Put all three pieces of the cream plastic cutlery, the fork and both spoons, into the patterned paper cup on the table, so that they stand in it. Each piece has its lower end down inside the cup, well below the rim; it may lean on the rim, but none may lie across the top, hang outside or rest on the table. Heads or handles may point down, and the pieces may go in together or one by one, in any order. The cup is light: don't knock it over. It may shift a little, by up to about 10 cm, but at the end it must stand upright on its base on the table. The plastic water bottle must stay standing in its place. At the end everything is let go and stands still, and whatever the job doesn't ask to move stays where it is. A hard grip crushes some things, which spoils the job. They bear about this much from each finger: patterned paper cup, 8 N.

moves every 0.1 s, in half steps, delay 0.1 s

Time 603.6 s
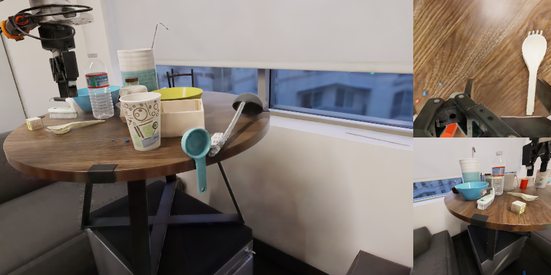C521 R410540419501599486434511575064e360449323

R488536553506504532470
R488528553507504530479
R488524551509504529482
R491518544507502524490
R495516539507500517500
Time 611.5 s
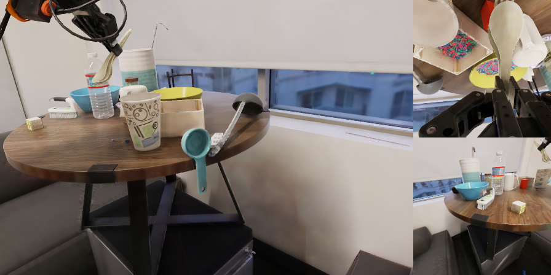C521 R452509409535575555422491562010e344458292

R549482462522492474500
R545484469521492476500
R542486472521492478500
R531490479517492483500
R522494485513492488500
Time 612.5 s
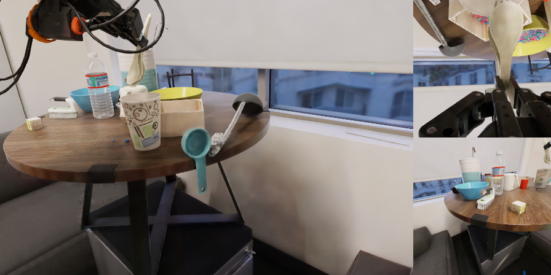C521 R467506400546558567419496558010e350462283

R511498493504496495500
R510496495504496495500
R505496498504496495500
R502496501503496497500
R499496504
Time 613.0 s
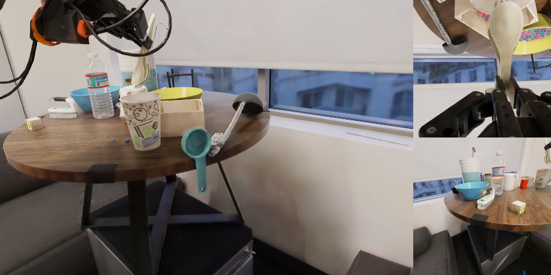C521 R470507398546557568418497558010e352462282

R497496503
R497494503
R497494503
R497494503
R497496501
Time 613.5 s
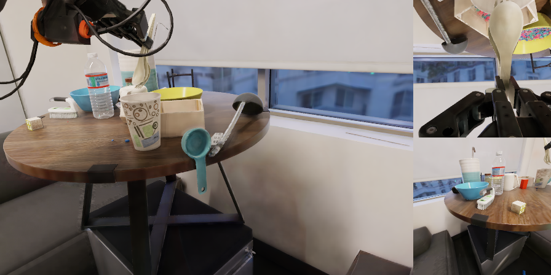C521 R469506398546556569418497557010e352462281

hold
hold
hold
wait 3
R498522499
R497542497
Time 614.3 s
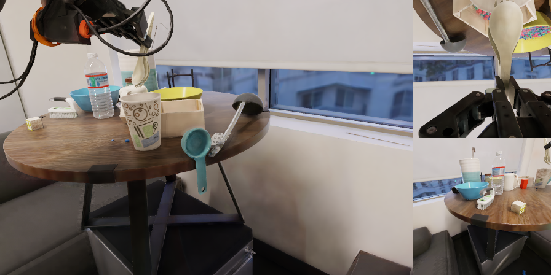C521 R469506398546555570417497556010e353463281

R496570494
R494586494
R495576496
R497572497
R501562498
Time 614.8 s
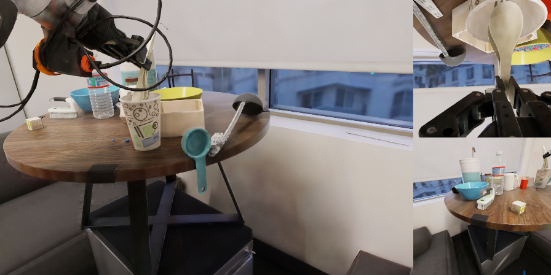C521 R468518397545555570417497556010e356463279

R503556497
R505548498
R505540498
R507532498
R507526498
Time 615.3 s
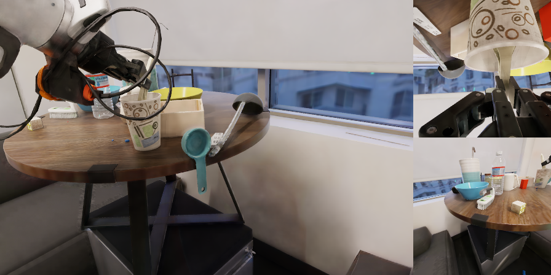C521 R466528397545555570417496556010e361463278

R507524498
R507522498
R509522499
R509520499
R509514499
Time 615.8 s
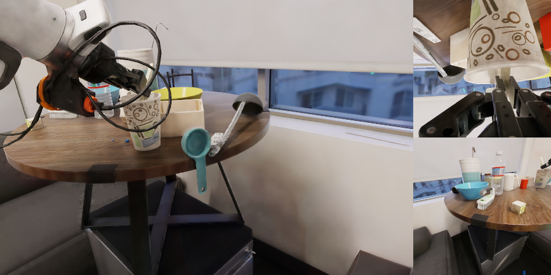C521 R466532396545555571417496556010e363463277

R508510501
R511504500
R511504500
R511502500
R511502500
R509502499
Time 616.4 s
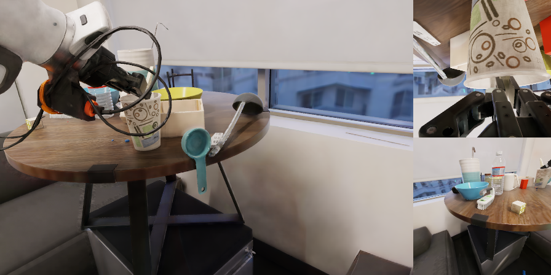C521 R466533396545555570417496556010e364463277

R508500501
R508498501
R506496502
R504496501
hold
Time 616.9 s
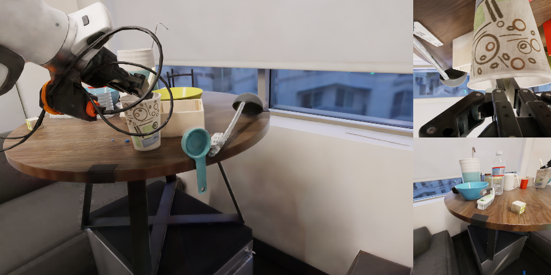C521 R467533396546555570418497557010e365463278

hold
hold
hold
R497500501500500500513
R497500501500500500513
R497500501500500500511
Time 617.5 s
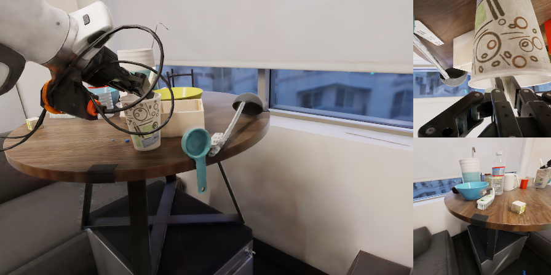C521 R467533396546555570418497557021e365462279

hold
hold
hold
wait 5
R497488497
R494476492
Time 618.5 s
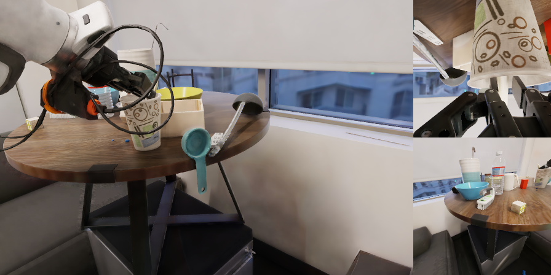C521 R467533397546555570417498556023e363463279

R490454481
R487436470
R480412459501500503532
R475396451501500503532
R472402452504500501535
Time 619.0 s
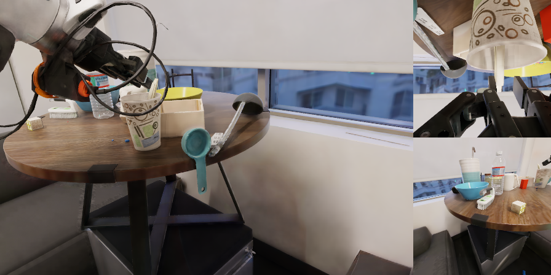C521 R465523394546556569418498557035e354465278

R473414455502500501526
R477448469502500501517
R484474480501500503507
R489492488
R493500491
